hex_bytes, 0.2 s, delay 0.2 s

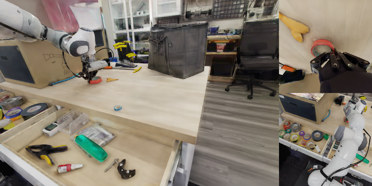R -376 315 870, -26 94 22, -67 -1 -74, 10. Camera 333, -4 45 89, 100 9 0

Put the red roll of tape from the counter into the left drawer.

7DB8137AA800800800FFF
